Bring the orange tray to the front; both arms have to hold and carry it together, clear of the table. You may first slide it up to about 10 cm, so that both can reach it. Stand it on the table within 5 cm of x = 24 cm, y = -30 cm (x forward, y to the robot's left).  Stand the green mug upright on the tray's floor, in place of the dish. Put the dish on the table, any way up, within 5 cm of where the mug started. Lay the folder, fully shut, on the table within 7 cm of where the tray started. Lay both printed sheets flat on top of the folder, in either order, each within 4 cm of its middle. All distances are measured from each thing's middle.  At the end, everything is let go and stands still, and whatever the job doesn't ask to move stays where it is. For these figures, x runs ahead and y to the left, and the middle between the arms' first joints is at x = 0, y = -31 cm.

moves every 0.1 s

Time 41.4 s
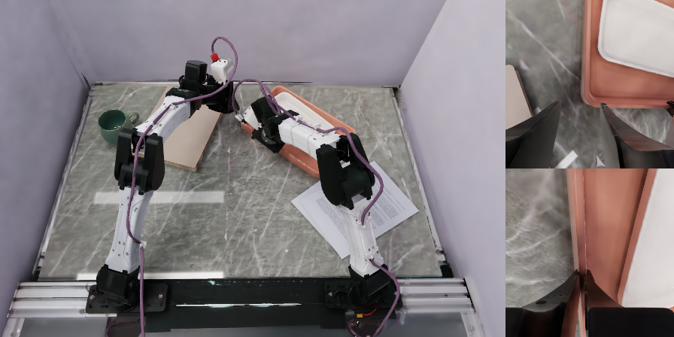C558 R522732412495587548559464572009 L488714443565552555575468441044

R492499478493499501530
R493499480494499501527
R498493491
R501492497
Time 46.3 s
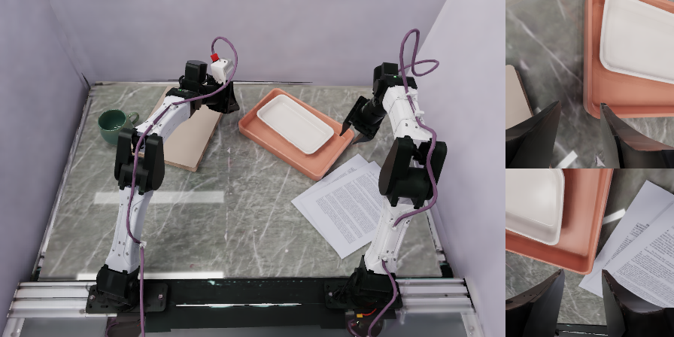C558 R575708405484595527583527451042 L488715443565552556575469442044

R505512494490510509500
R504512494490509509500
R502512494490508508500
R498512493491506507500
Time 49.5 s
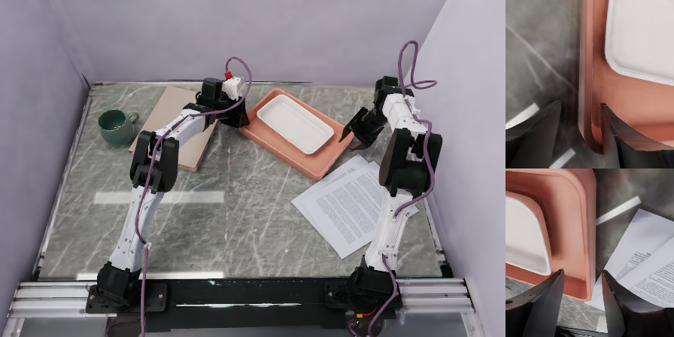C558 R578724409479595522575530441042 L497734443564555554575468443044

R496527501 L512493506504500498500
R496525501 L511493505504500498500
R496524500497499500500 L510492505503500498500
R495523500 L509492504503500498500
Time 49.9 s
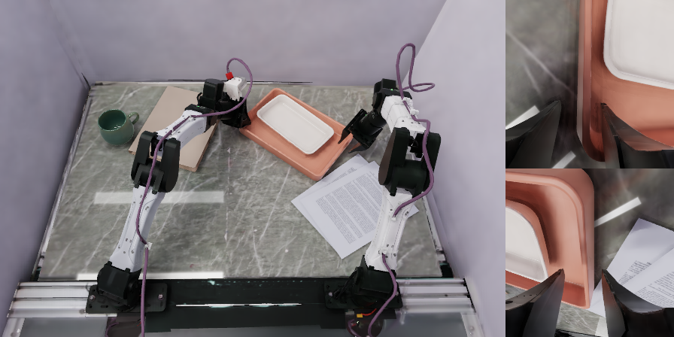C558 R578727410479595523575530441042 L498734444565554554575468442044

R494524500 L508492504503500499500
R494525499497499500500 L508491504
R494522498497499500500 L508492503
R494519498497499500500 L507492503
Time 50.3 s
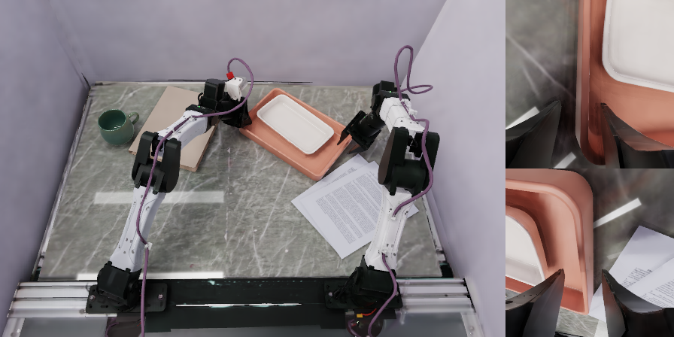C558 R578729410479595523575531441042 L499734444564553555575468442044

R495517498497499500500 L505492503
R495516498497499500500 L502493503
R495516497497499500500 L499495503
R495515497496499500500 L498499501
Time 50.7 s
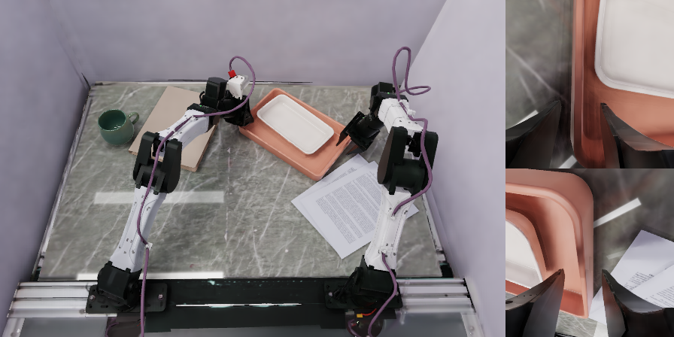C558 R577731410479595522575530441042 L500732445565552556575469441044

R497510497
R499503499
R501498500
R502495501
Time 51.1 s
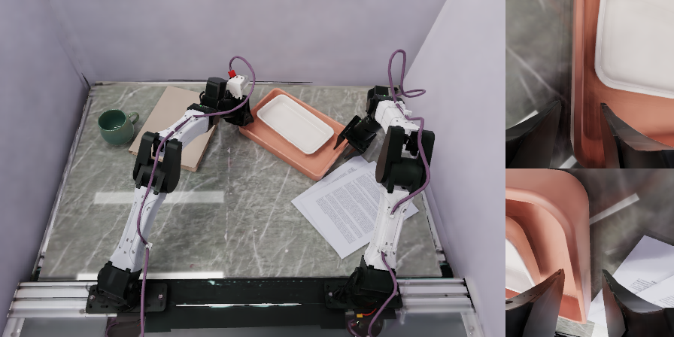C558 R576734410478596519576529441042 L500732445565551556575469441044

R502495501
R502495501
R502496501
R502496501
R501496501
R501495501
R501496501
R501497501
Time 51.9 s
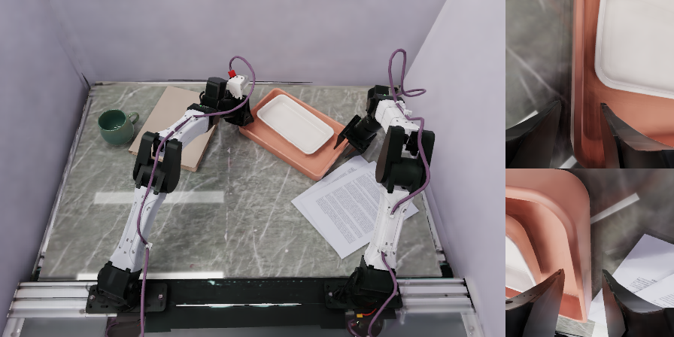C558 R576734410478596519576529441042 L501732445565551556575469441044

R501497501
R501498500
hold
hold
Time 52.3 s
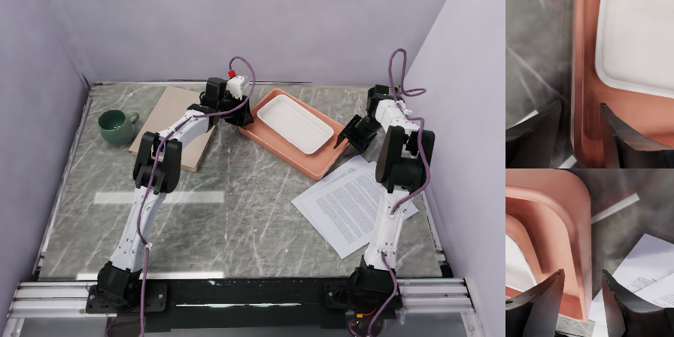C558 R576734410478596519576529441042 L500732444565552556575469441044

hold
hold
hold
hold
R499499500501500500460 L500498500500501500460
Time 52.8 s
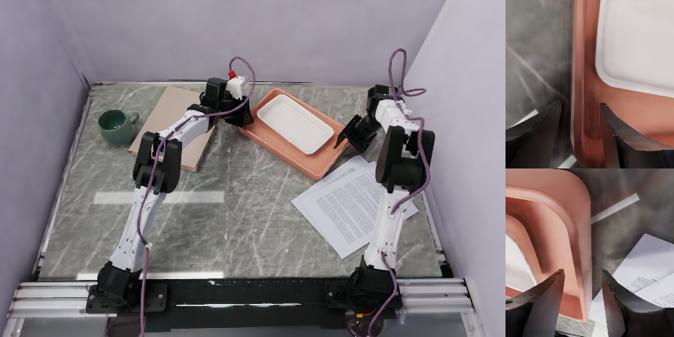C558 R576734410478596519576529441036 L500733444565552555575469441038

R499499500501500500460 L500498500500501500460
R500499500501500500471 L500498500500501500469
R501500500500500500494 L501499499501502500493
R501500500501500500494 L501499499501502501493
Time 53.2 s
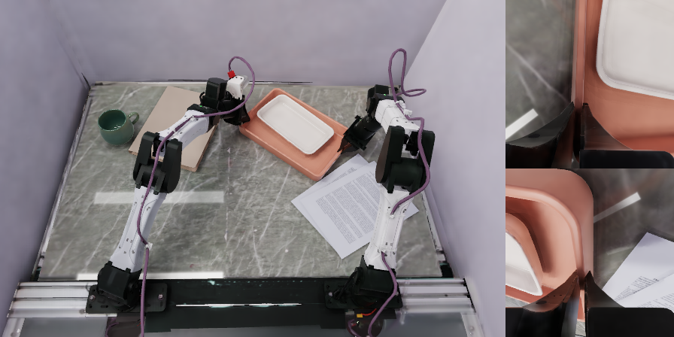C558 R576734410478596519575529441007 L500733444565552556575467443008

R500500500501500500494 L501499499501502501493
R499487497 L501486496
R499474495 L499473494
R497458486 L497458485
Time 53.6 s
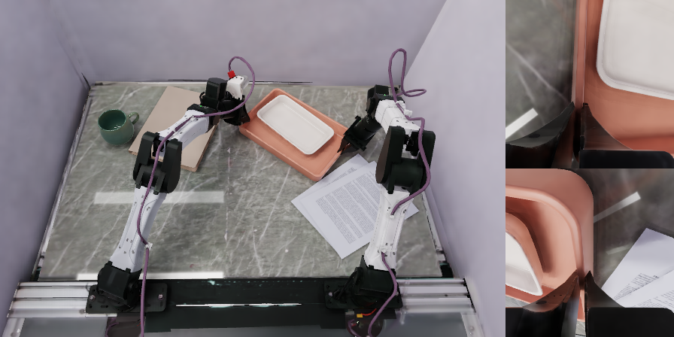C558 R576732409478596518575529440007 L500733444565553555575467443008

R495444479 L494442477
R493444476502497500494 L490436468503499500493
R494451478503495500494 L488434466506497499493
R495465483503494500494 L487444468506495499493
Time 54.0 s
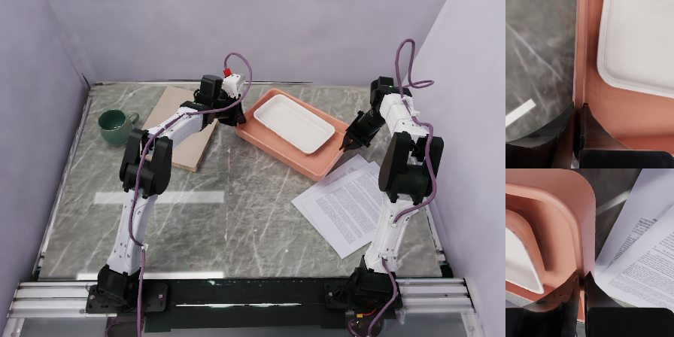C558 R573717401478596517576528442007 L496722433563556554577466446008

R495477484502493500494 L487457468506495499493
R494483483502493500494 L487465468506495498493
R494486483502494500494 L489469470506496498493
R492486484504494500494 L486468470508495498493
